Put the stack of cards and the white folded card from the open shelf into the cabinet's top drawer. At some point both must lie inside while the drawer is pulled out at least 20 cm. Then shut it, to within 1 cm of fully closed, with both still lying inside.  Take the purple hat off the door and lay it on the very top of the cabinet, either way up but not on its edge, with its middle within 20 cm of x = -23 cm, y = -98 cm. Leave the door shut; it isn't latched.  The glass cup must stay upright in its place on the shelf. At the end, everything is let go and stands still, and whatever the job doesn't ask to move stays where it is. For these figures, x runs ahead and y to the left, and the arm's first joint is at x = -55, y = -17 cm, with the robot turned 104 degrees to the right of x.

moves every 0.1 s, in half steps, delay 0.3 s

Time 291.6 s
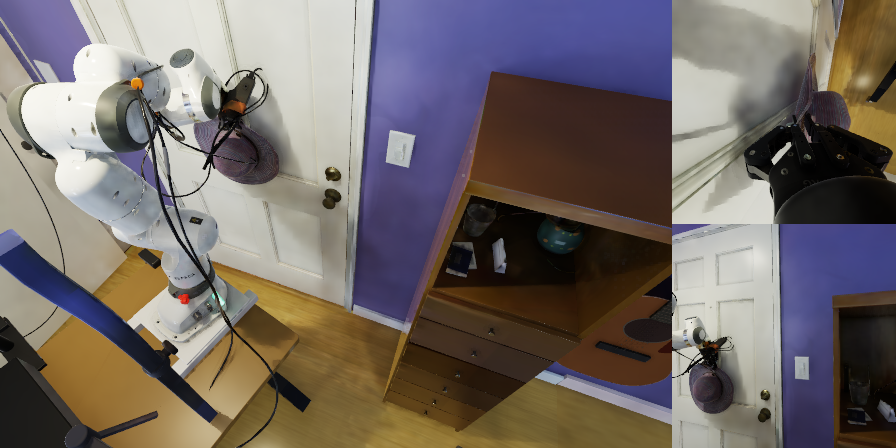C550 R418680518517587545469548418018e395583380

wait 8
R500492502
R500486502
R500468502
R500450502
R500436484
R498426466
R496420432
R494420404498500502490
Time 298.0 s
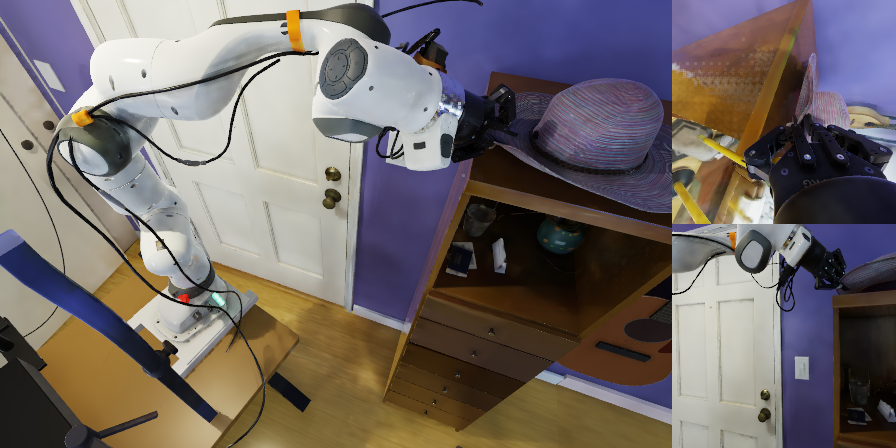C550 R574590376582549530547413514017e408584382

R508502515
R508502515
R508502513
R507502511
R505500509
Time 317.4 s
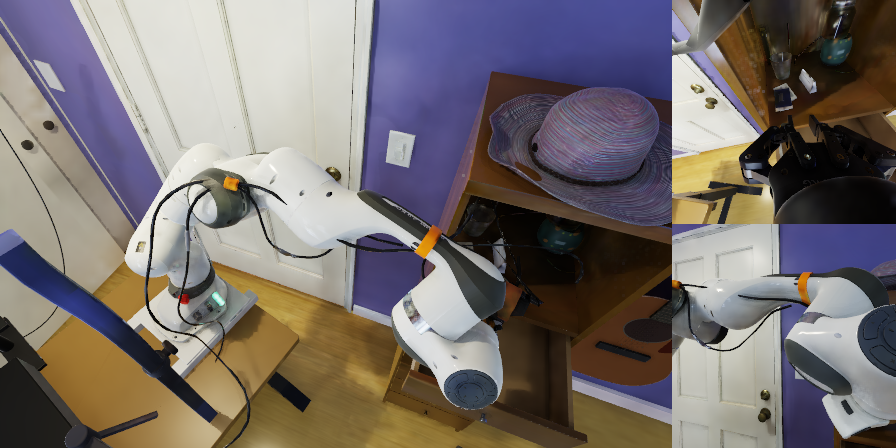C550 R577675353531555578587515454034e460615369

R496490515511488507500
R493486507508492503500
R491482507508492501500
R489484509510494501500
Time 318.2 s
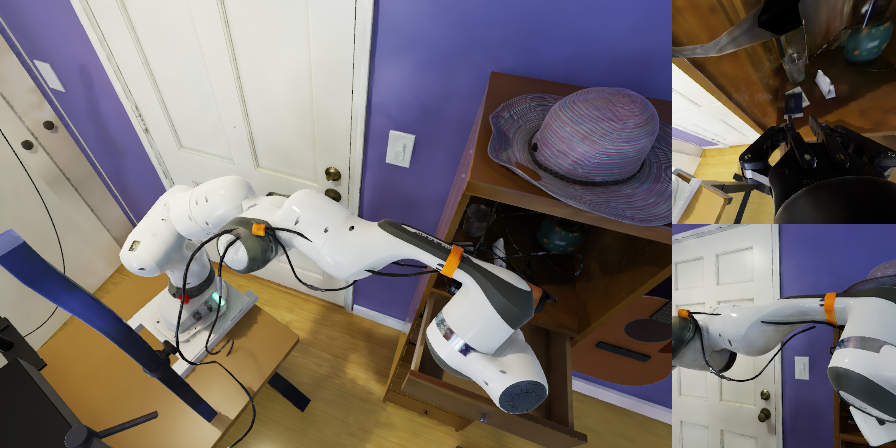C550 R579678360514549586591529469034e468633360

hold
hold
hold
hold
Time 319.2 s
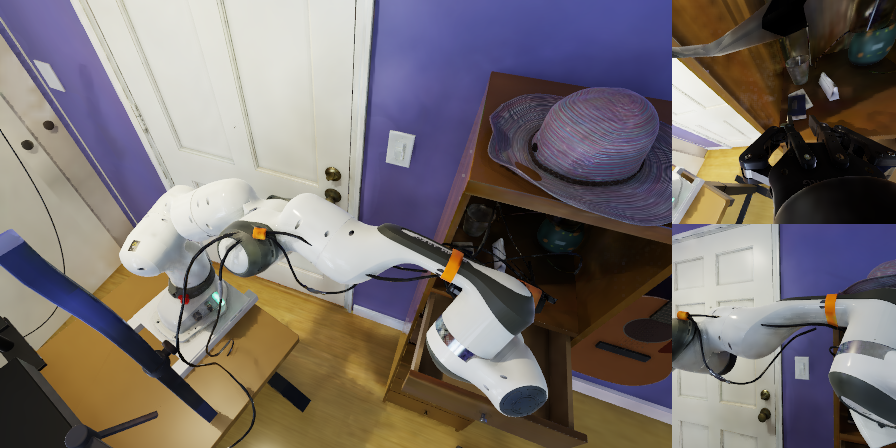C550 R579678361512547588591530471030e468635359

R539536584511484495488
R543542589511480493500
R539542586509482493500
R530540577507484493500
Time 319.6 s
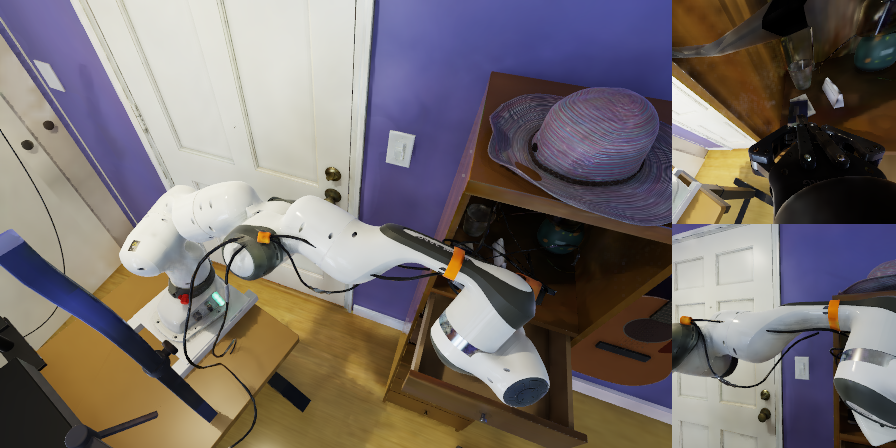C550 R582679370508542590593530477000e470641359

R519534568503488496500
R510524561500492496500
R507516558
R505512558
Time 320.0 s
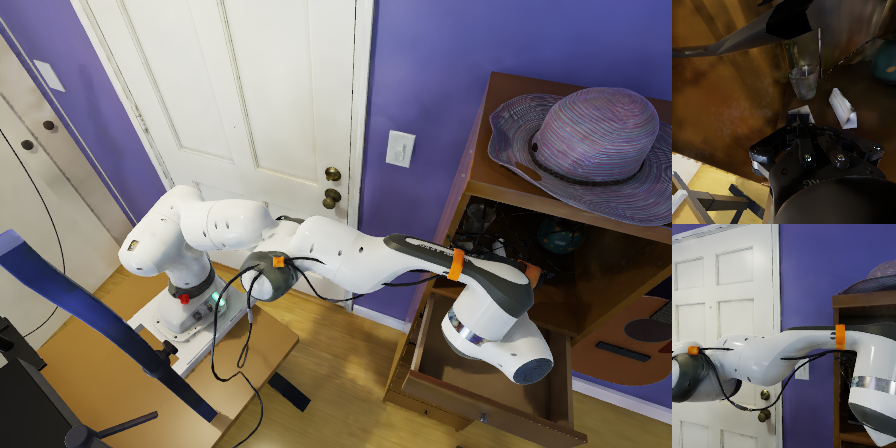C550 R587685383503536593595529486000e473654359

R506512562
R505514560496502499500
R501520542494502499500
R499528524492504497500
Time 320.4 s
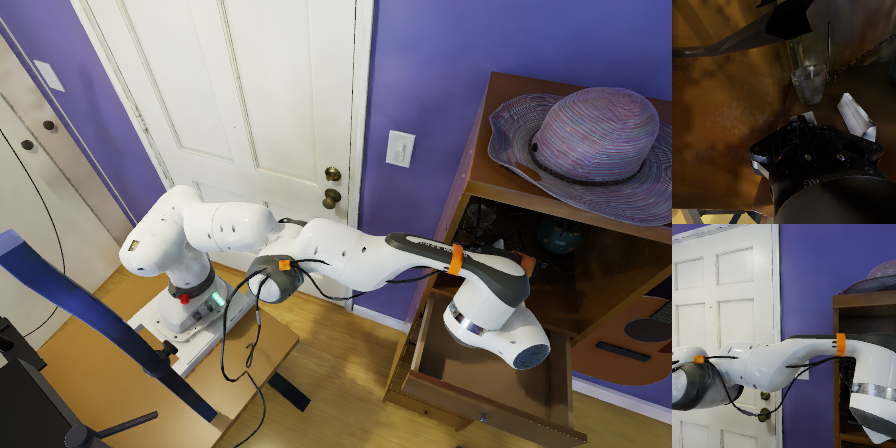C550 R588686391500535594595529490000e475656362

R499534506492504497500
R498536498492504497500
R497532494492504497500
R500528496490502497500
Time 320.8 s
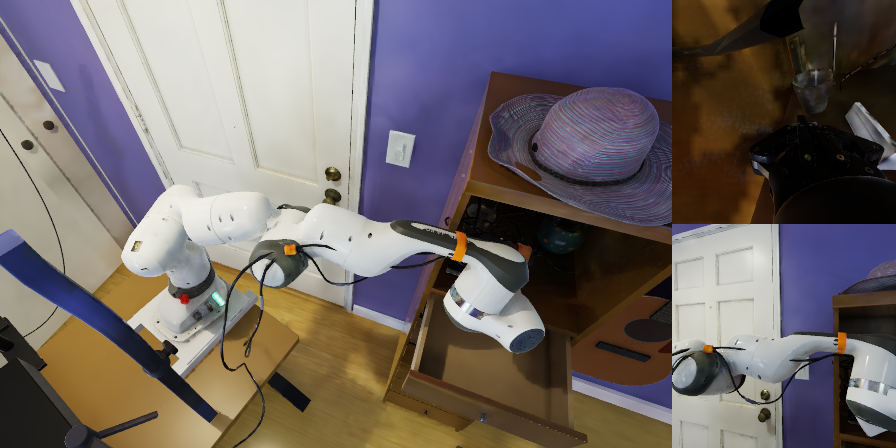C550 R588687397499534594595529490000e475651366

R500522498489502495500
R500516500489502495500
R500516500489502495500
R500516500490502497500
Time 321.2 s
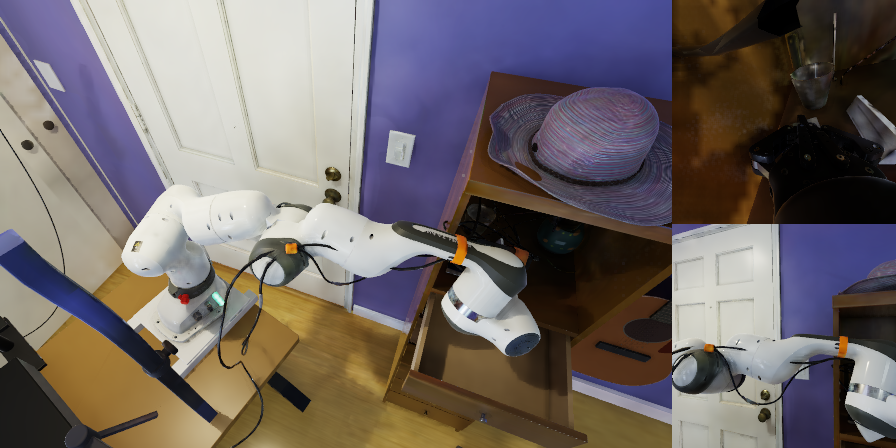C550 R588690397500533594595530490000e475651367

R500516500490502497500
R498516500492502499500
R496516499
R494520497
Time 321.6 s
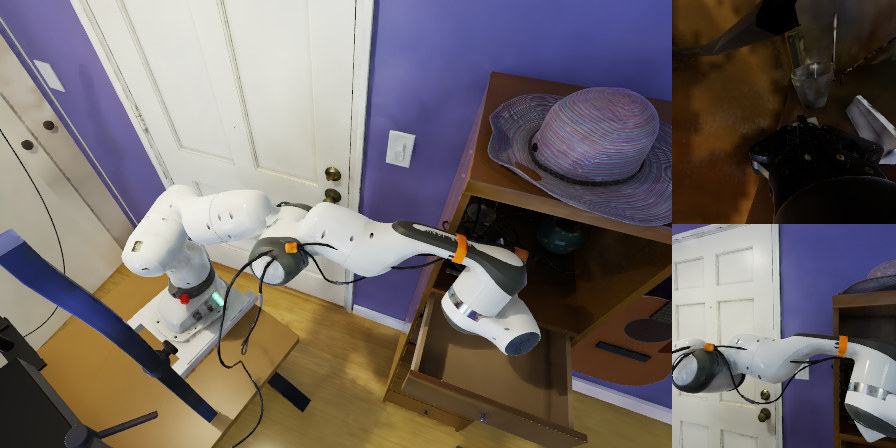C550 R588690397501535594596527489000e475649367

R493522493
R495520495
R498512496
R500508498
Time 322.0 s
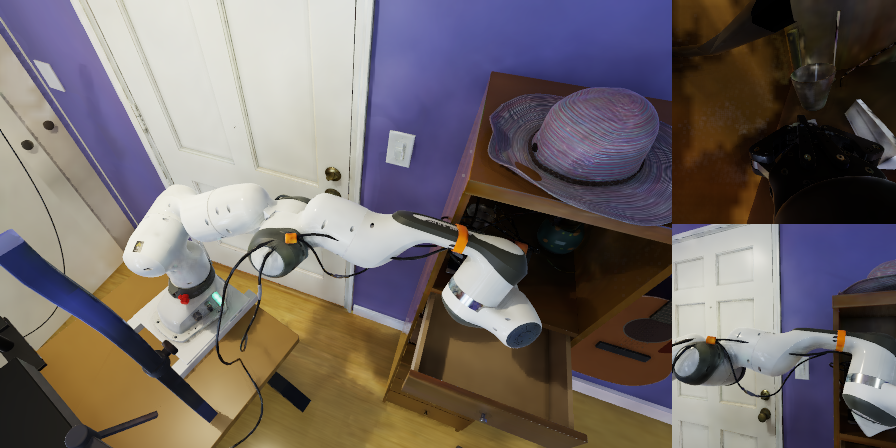C550 R588691398501538592596526488000e475646369

R500508498
R500508498
R500508500
R500508500
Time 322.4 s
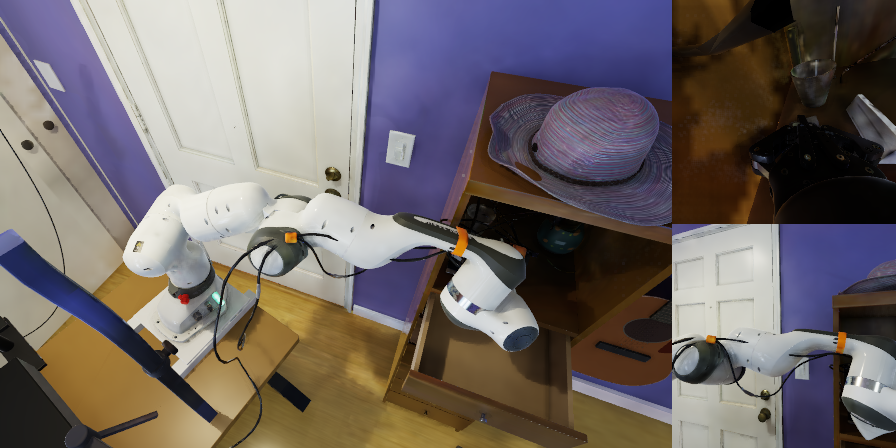C550 R588691397501538593595527488000e475645369

R500508500
R500508500
R500508500
R500508500
R500508500
R497508490498500500500
R494508483496500502500
R491508475494500503500
R488508465492502503500
R485508458488502503500
R482508454486502504500
R482510454486500504500
R480510456486500504500
R481510458486500504500
R480510456486500504500
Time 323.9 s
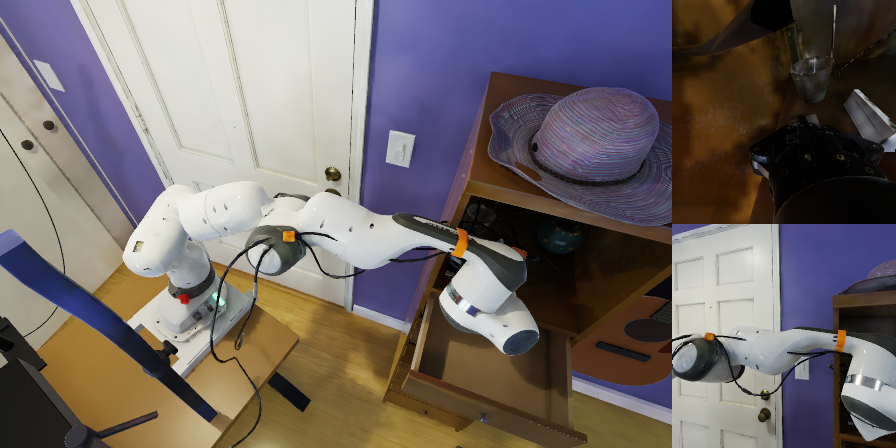C550 R587691393502540591595528485000e474644368

R478510456486498504500
R478510456486498504500
R478512456488498503500
R476512457488498501500
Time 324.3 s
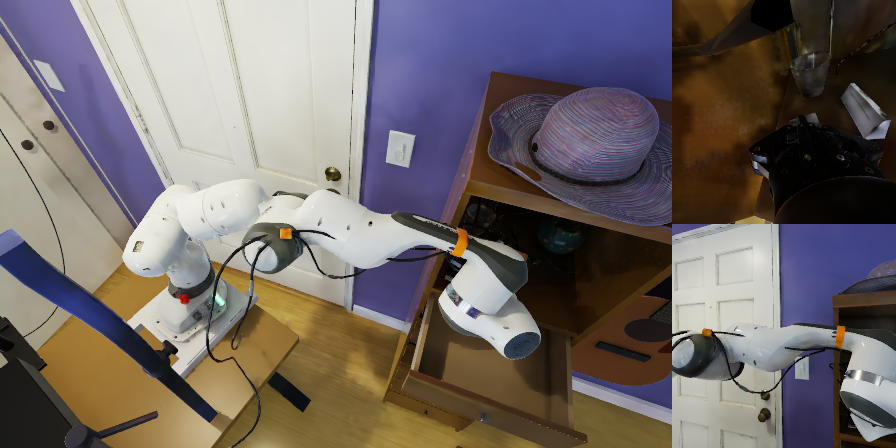C550 R586691390503543590594528484000e474642368

R476512457488498501500
R474512457488498501500
R474512455488498501500
R474512457488498499500
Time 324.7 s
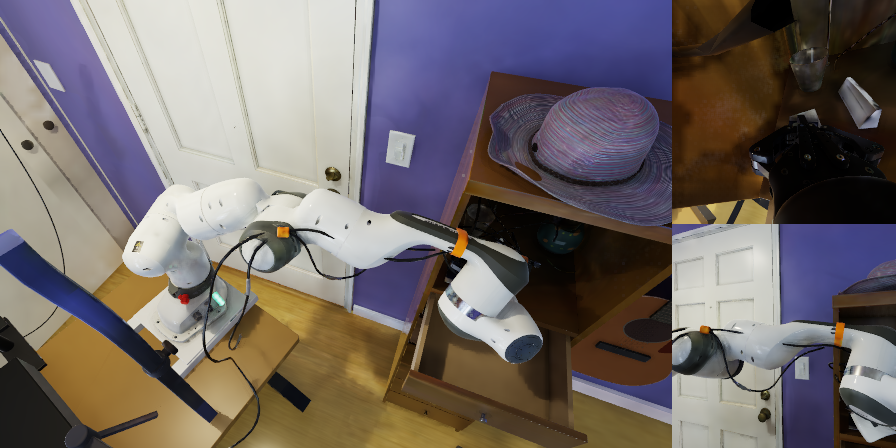C550 R584691386503546589594528482000e473640367

R479512464490498499500
R480512466490498501500
R482510470492498501500
R484510470490498501500
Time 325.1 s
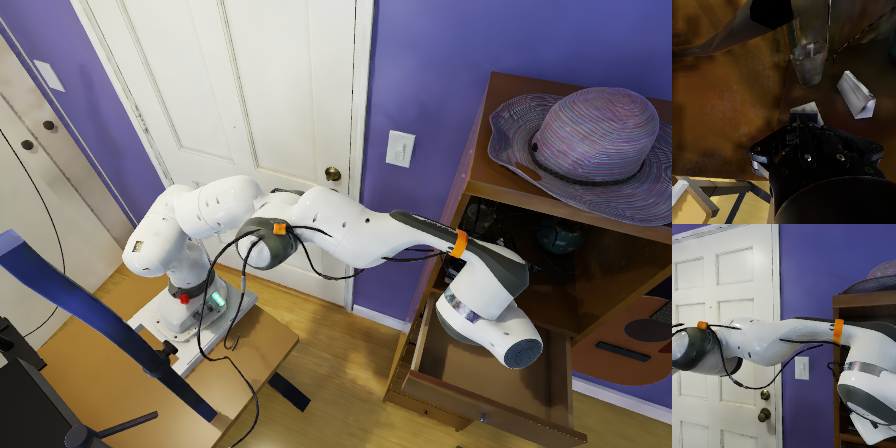C550 R582691381503549587594527481000e472638367

R482510468490498499500
R482510468490498499500
R484510468490498499500
R487510473492498501500
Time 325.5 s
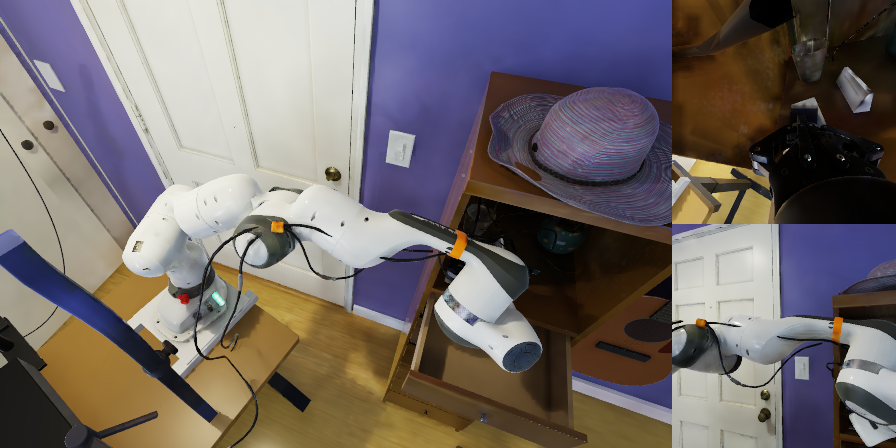C550 R581691379504551586594527480000e472636367

R489510479492498501500
R492510483494498501500
R492510485494498501500
R492510485494498501500
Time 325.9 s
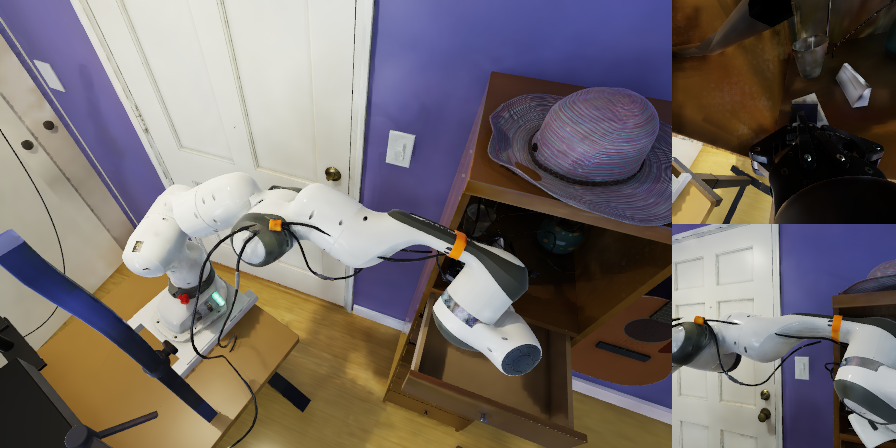C550 R580691376504552585594527479000e471635367

R492510485494498501500
R492510485
R492510487
R492510487
R493510489
R493510489
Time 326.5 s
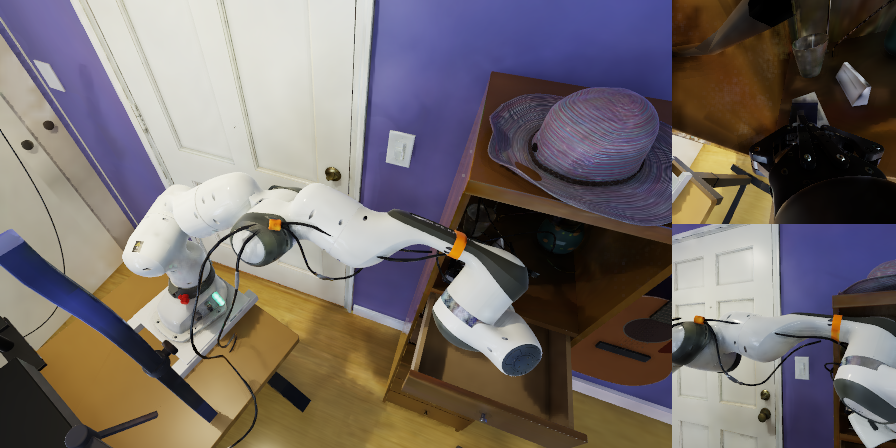C550 R580691376504553585594526479000e471635367

R493510489
R493510489
R493510489
R495510489
R495510489
R495510489
R495510489
R495504491
R495496493
R498488500
R503478508
R516478528498502502500
R526478547501506506500
R538480564503508508500
R548480575505510507500
R550482576507510507500
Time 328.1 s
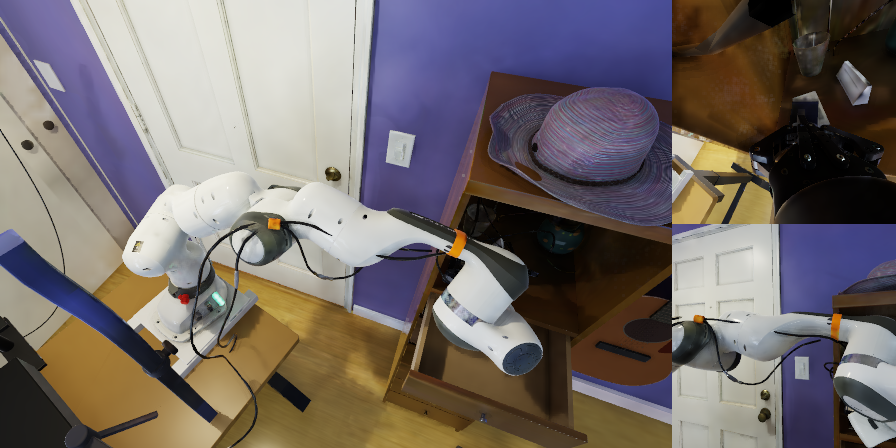C550 R580691376503554584594527479000e471635367

R552486574509510505500
R543492555506508503500
R535500538506506501500
R529504525506504501500
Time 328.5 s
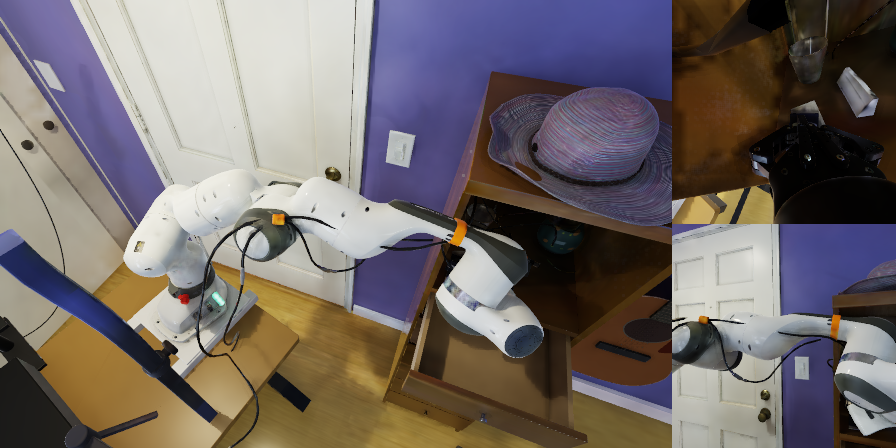C550 R584691385504554584592531476000e472635370

R527508521506504501500
R527508521506504501500
R525508521506504499500
R524508517504504500500
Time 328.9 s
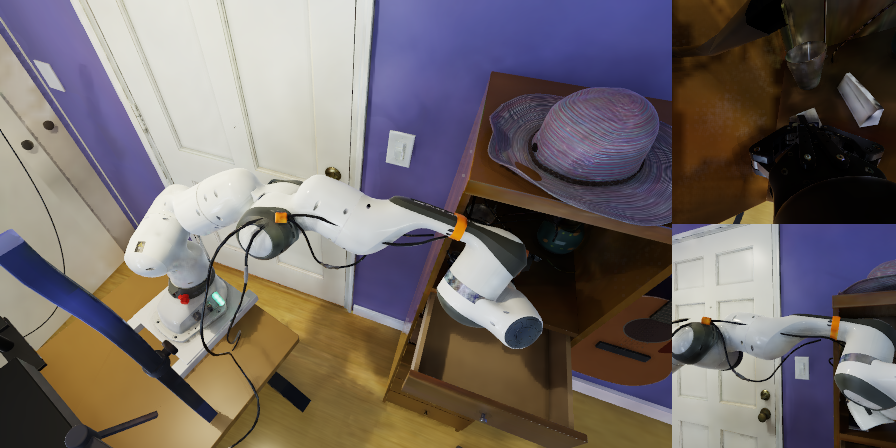C550 R585691387504553584592532475000e472635371

R522508513502504500500
R518508502498504502500
R515508492494506503500
R510508483490506503500
R506508471487506506500
R501508460483506506500
R498510454479506507500
R496510452479504507500
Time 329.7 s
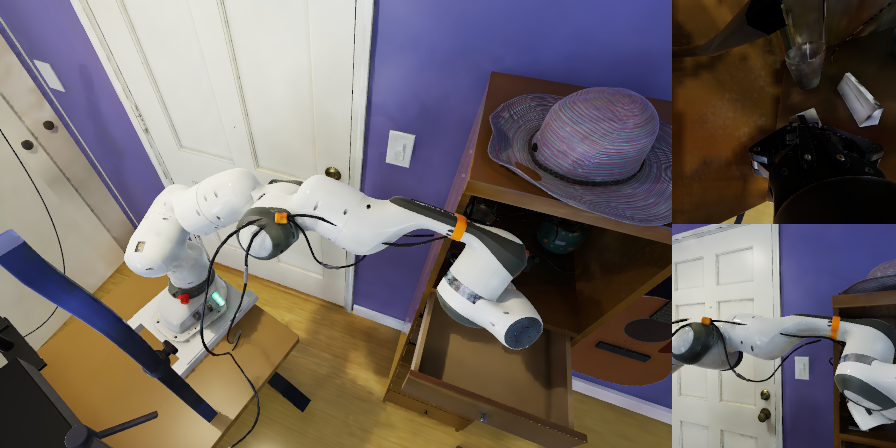C550 R585691386504554584591532475000e472635371

R494510454481504506500
R493508457481504506500
R493508459483504506500
R494508467485504506500
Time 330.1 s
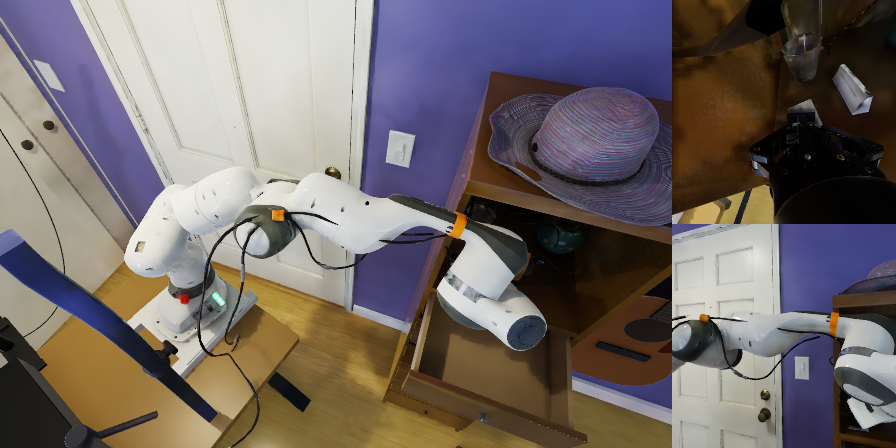C550 R583691380504560580590531471000e471633371

R495508474489504505500
R498508484490502503500
R499508492492502503500
R501508494494502503500
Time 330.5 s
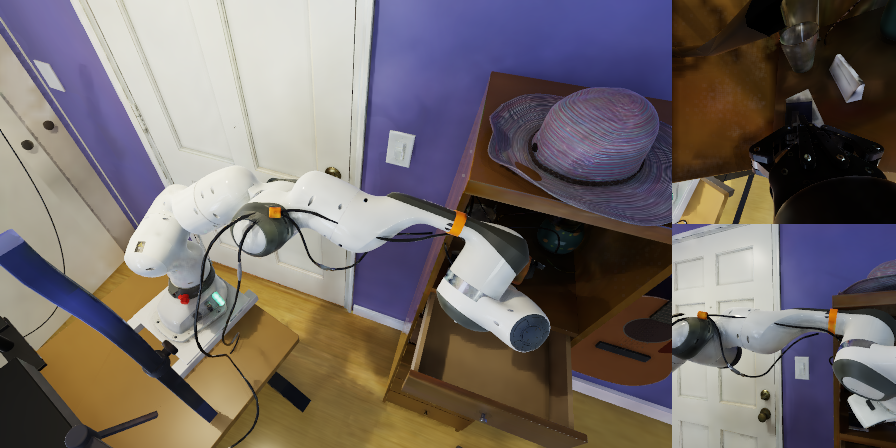C550 R582691376504564576590531469000e471632370

R501508496494502503500
R501508496494502503500
R501508496494502503500
R501508496
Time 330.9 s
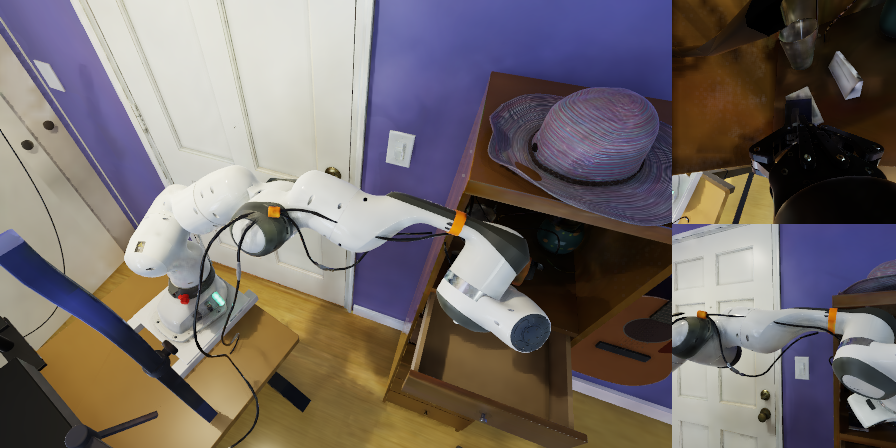C550 R582691375504566575590530469000e471632370

R501508496
R502508498
R502508498
R502508498
R502508498
R502508498
R502502498
R502496498
R504486503498502502500
R505478509
R513478527506504501500
R518478546514502500500
R526478563520502500500
R532478581526502499500
R535480584530504498500
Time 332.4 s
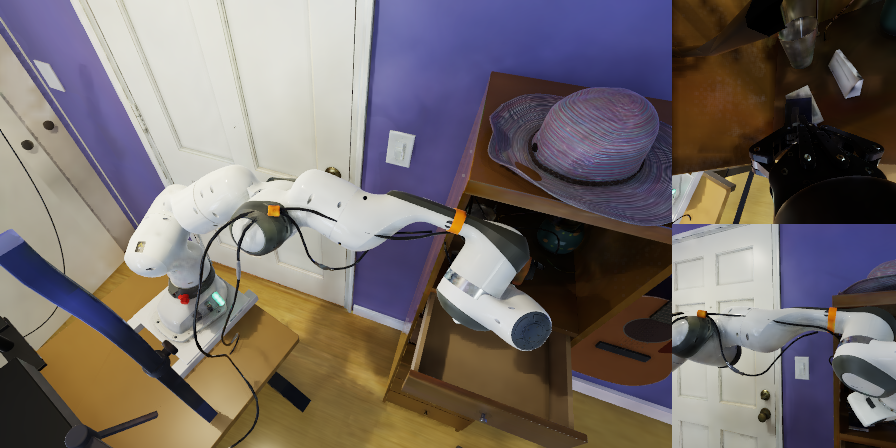C550 R582691375504566575590531468000e471632371

R536480580530504496500
R532488563524504497500
R528494547520504498500
R524500533514504498500
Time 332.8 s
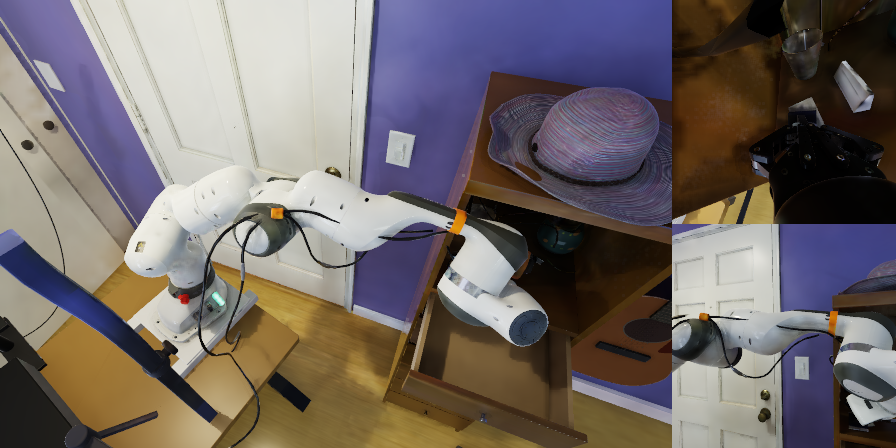C550 R583691383503560580590533471000e471633371

R521506526512504499500
R521508524510504499500
R521510524510504499500
R521510524508504499500
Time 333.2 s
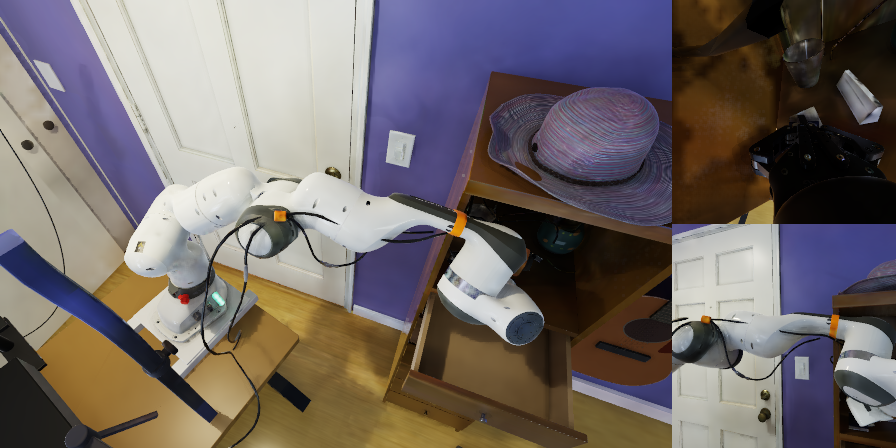C550 R585691387504556583590534473000e472634372

R521510524508502499500
R521510524508502499500
R521510524508502499500
R521510524508502499500
R521510524508502499500
R521510524508502499500
R521510524508502499500
R521510524508502499500
R521510524508502499500
R521510524508502499500
R521510524508502499500
R521510524508502499500
R521504524508502499500
R521498524508502499500
R521492524508502499500
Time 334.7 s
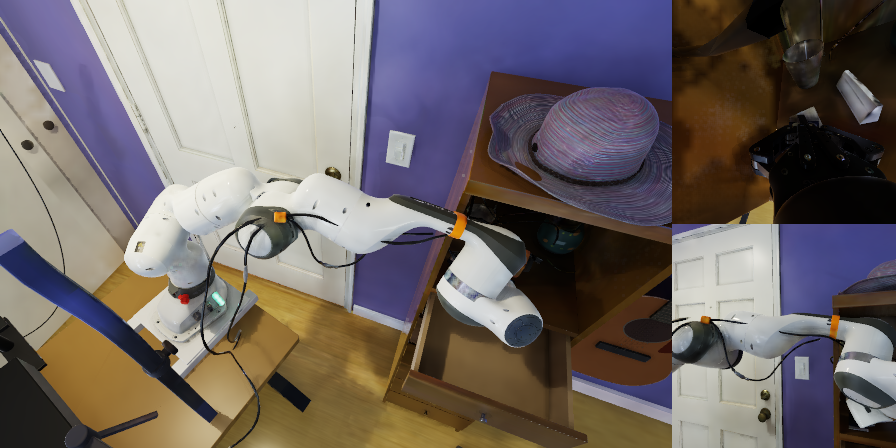C550 R585691387504554584590535473000e472634371

R521486524508502499500
R521488524508502499500
R521488524508502499500
R521492524508502499500
R521494524508502499500
R521498524508502499500
R521502524508502499500
R521506524508502499500
R521510524508502499500
R521510524508502499500
R521510524508502499500
R521510524506502499500
R521510524506502499500
R521510524506502499500
R521510524506502499500
R521510524506502499500
R521510524506502499500
R521510524506502499500
R521510524506502499500
R521510524506502499500
R521510524506502499500
R521510524506502499500
R514504514
R507498505502502500500
R502490498502500500500
R497484490
R497476494508496499500
R498468498512492499500
R501470508514490498500
R507474521516490498500
R512478529516492498500
R512482533514492498500
R512482531514494498500
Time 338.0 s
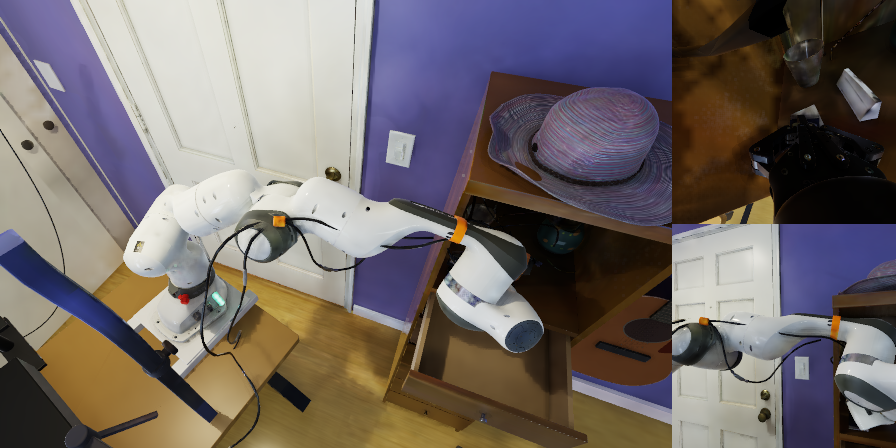C550 R584691385503553585590535474000e472635370

R511486527512494499500
R511492523512496501500
R508496519510496501500
R508500519510498501500
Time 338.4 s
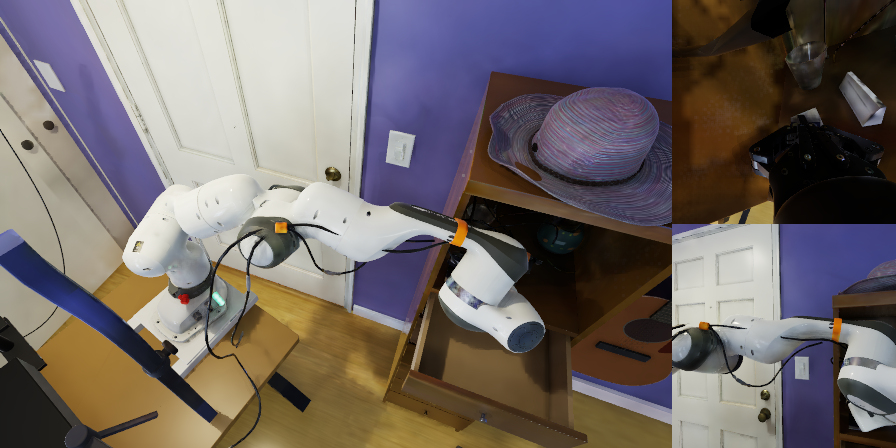C550 R584691387502551586591535477000e473638369

R508506519510498501500
R508510519510498501500
R508510519508498501500
R508510519508498501500
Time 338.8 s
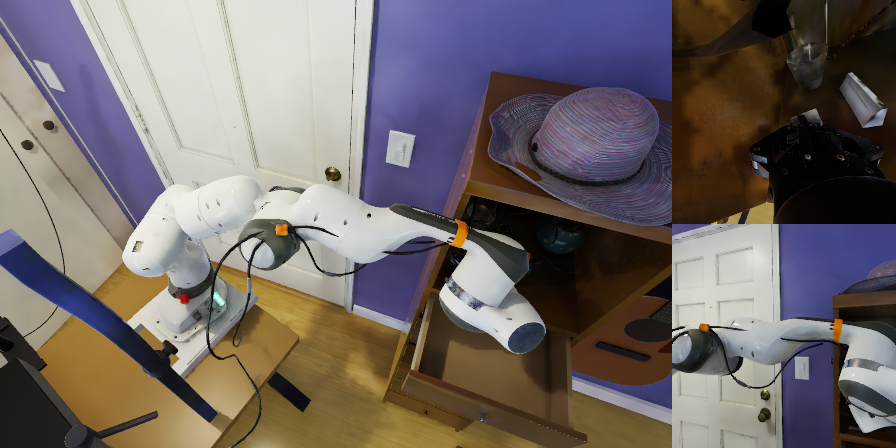C550 R584691387502550587591535478000e473639368

R508510519508498501500
R508510519508498501500
R508510519508498501500
R508510519508498501500
R508510519508498501500
R508510519508498501500
R508510519508498501500
R508510519508498501500
R508510519508498501500
R508510519508498501500
R508510519508498501500
R508496515508498501500
R505482509508498501500
R508474515508498501500
R508468519508498501500
R508468519508498501500
R508468519508498501500
R508468517508498499500
R508468517506498499500
R508468515506498499500
R508468515506498499500e505522491
R508470513506498499500
R507476509506498499500
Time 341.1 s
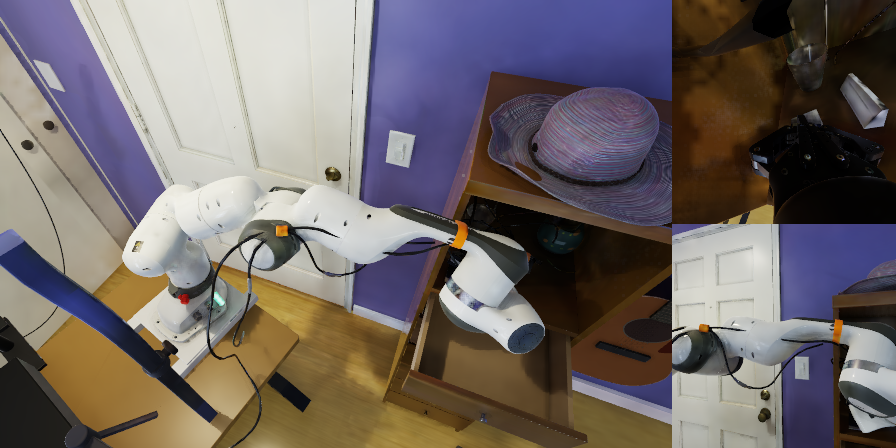C550 R584690388501549587591536478000e473639368

R504484503
R502492498
R501496496
hold
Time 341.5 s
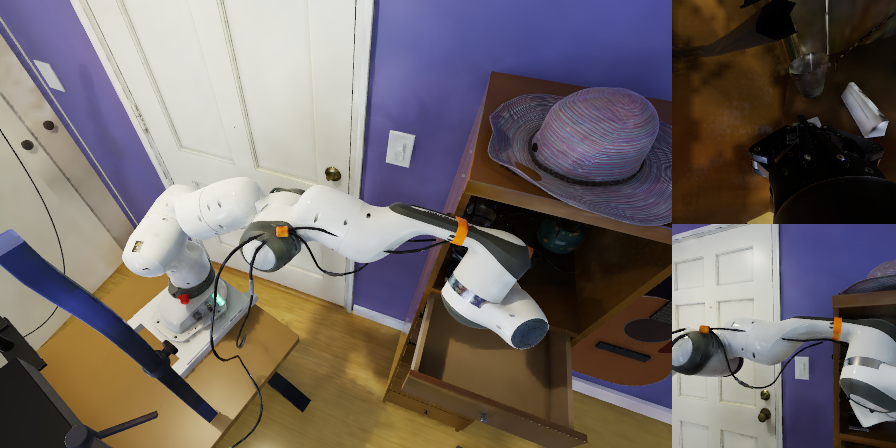C550 R585687390501548588591536480000e473640368

hold
hold
hold
hold
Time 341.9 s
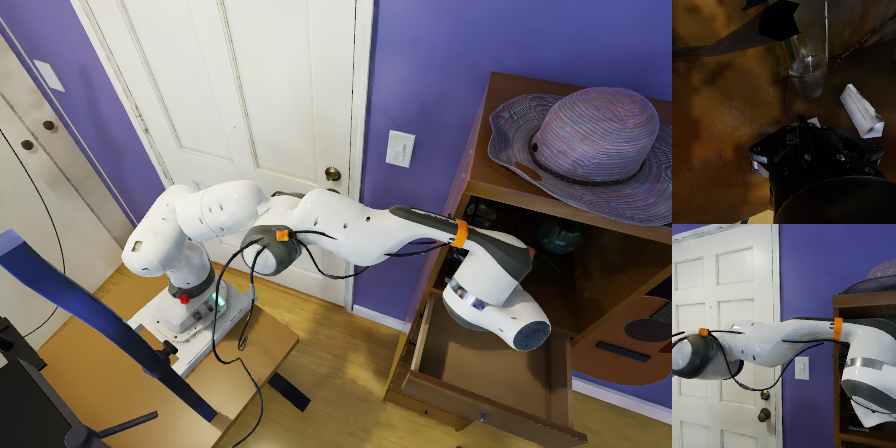C550 R586687389501547588591536480000e473642367

R498506502
R498512502
R500516502
R500520504
R500522504
R500522504
R502522504
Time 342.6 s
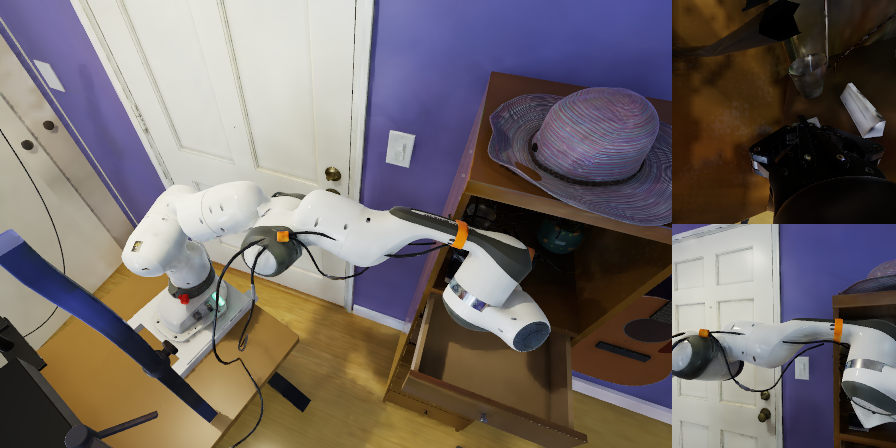C550 R585688390500547588591537480000e474642367

R502524504
R504518501
R504514501
R504510501
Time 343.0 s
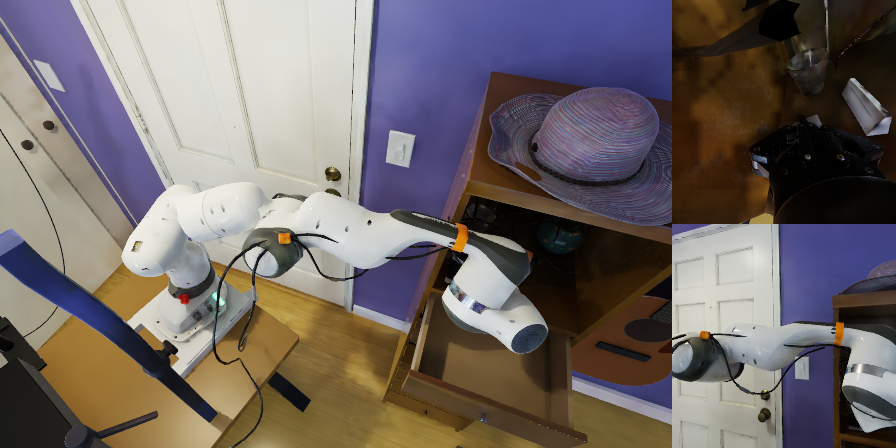C550 R585690390499546589590538481000e474643367

R504508501
R504508501
R504508501
R504508501
R504508501
R504508501
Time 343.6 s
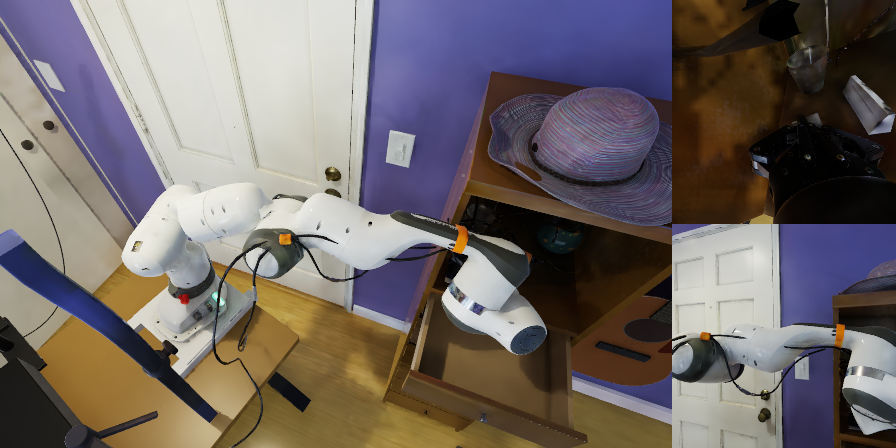C550 R585691390499546589591538481000e474644367

R504508501
R504508500
R502508500
R502508500
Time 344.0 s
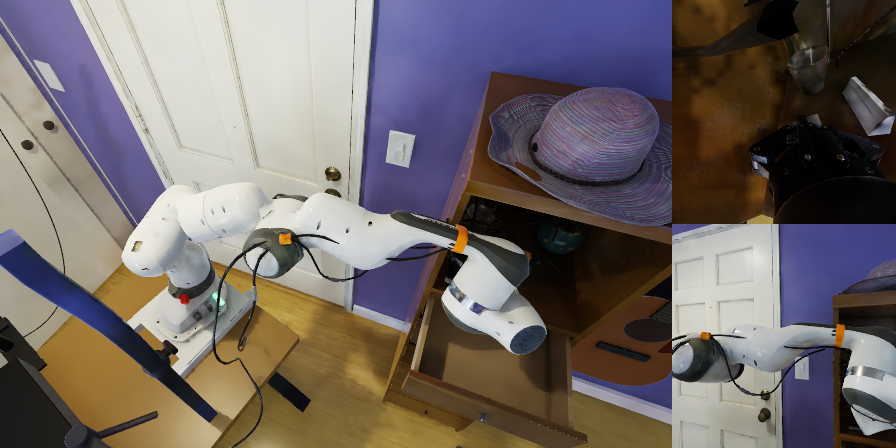C550 R585691390500546589591536481000e474643367

R500508500
R500508500
R500508498
R500508498
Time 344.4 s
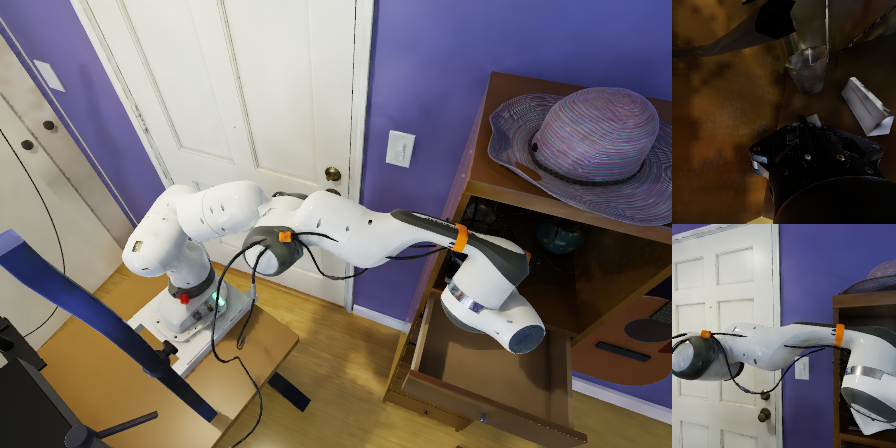C550 R586691390501546589591536480000e474642368

R500508498
R500508498
R501508492
R500510486
R501510478498502500500
R501510472
R500510466498504500500
R501510458
R498512454498506500500
R498512450498506500500
R496512450
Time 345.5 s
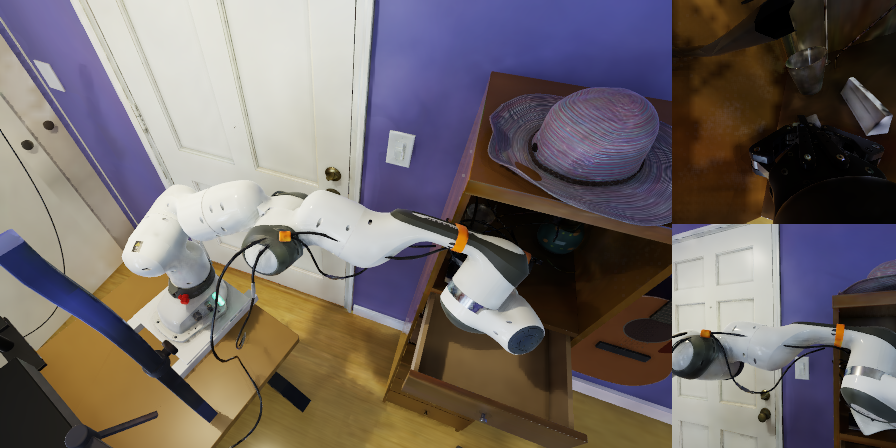C550 R586691390502546589591536480000e474642367

R494512448
R492512449496504502500
R492512449
R490512451
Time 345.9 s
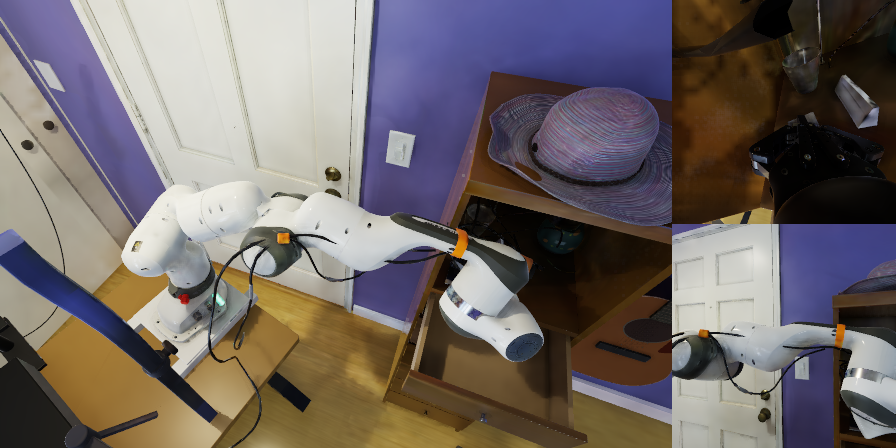C550 R587691387504545589591536478000e473642366

R488514451496502502500
R488514449e495508478
R486514449496502502500
R486514449496502502500
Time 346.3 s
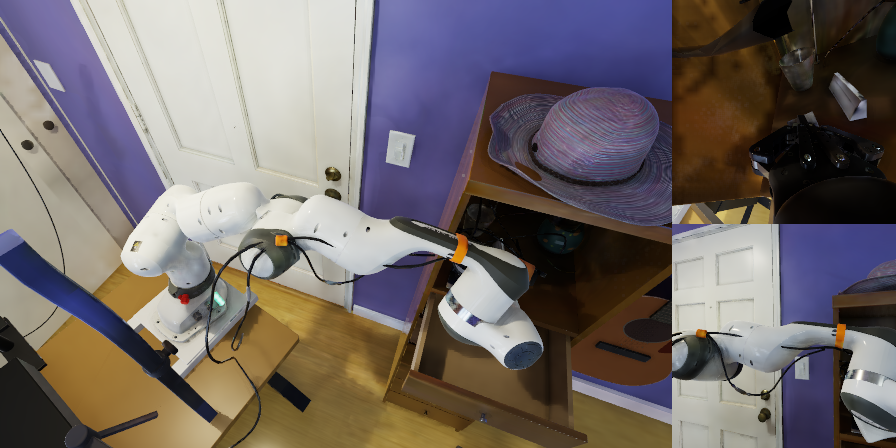C550 R587691383507545589590535475000e473642365

R486514449494502503500
R484516450495502505500
R484516452
R484514456
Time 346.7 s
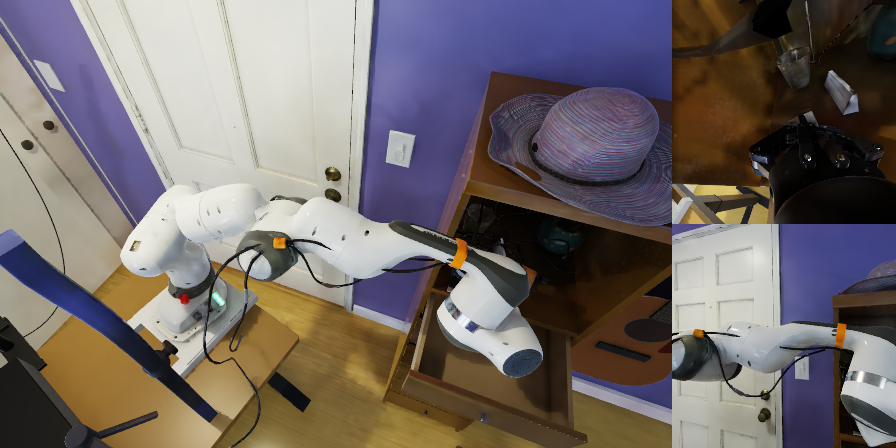C550 R587691380509545589590535473000e472642364

R484514456497500504500
R484514456
R485514458
R483514462e498512482
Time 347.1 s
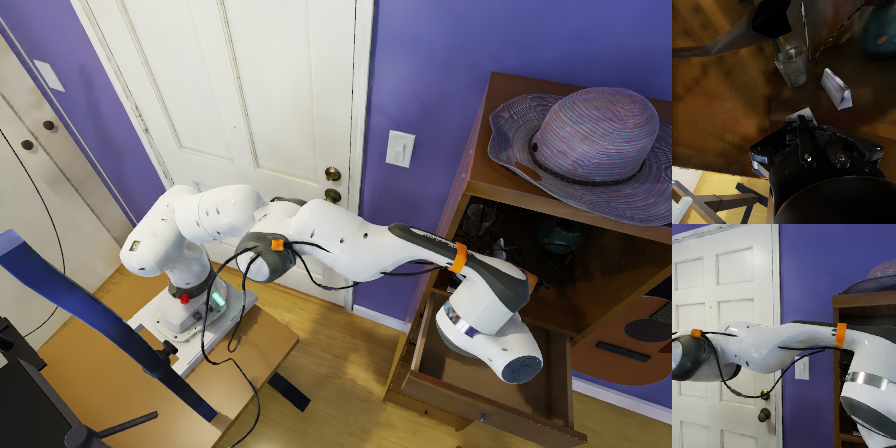C550 R587691377510545589589535472000e472642363

R484514468e498512486
R485514474e499512488
R485514476e499512488
R485514476e499512488
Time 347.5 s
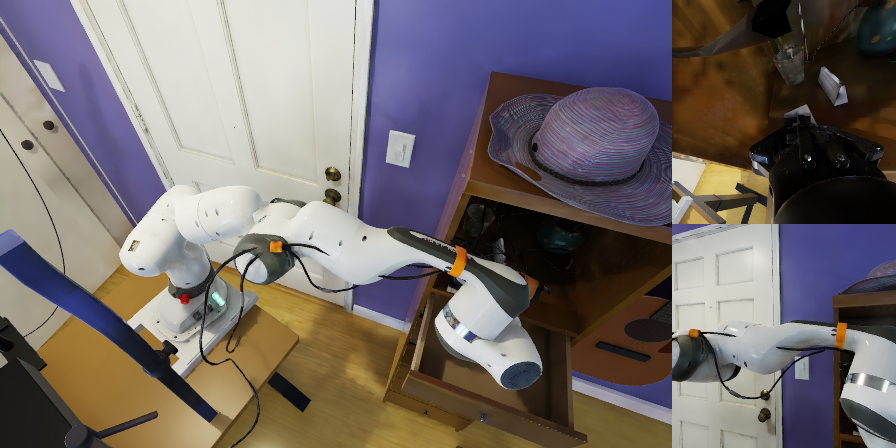C550 R587691375511545588589535471000e472642362

R485514476e499510488
R485514478e499510490
R485514478e499510490
R485514480497496504500e499510490
R486514482497496504500e499510490
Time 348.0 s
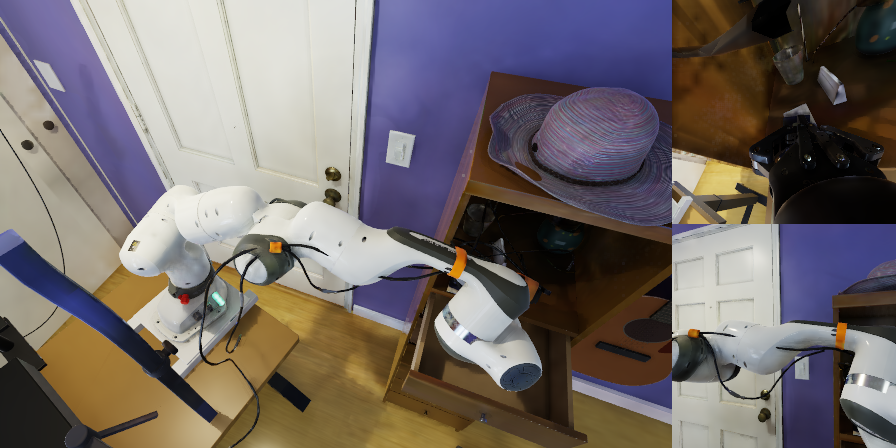C550 R587691374511545588589535471000e472642361

R486514482497496504500
R486514482497496504500
R486514482497496504500
R486514482497496504500
R486514482497496504500
R486514482497496504500
R486514482497496504500
R486514482497496504500
R486514484497496504500
R486506484497496504500
R486498486497496504500
R486480486496496502500
R486464488494496501500
R479456478487496490500
R477450475479496478500
R470450469472496467500
R462454472467496462500
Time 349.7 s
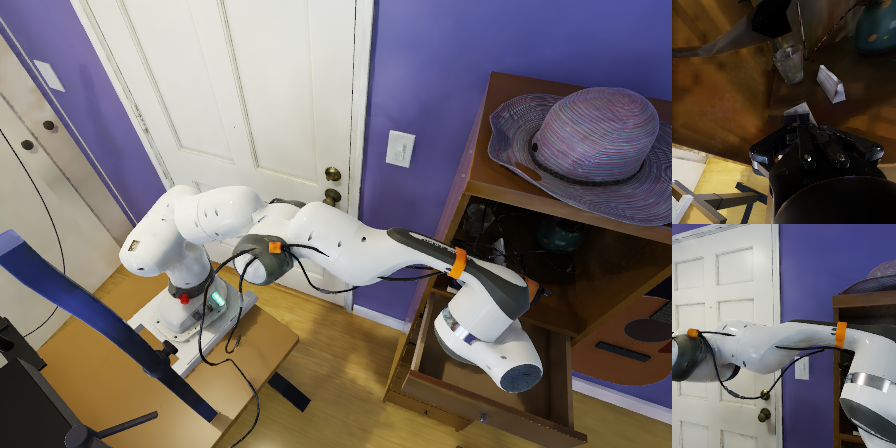C550 R586690372511547587589534470000e471639362

R457466479470496466500
R454478488474498471500
R459484497483498480500
R464488502490500487500
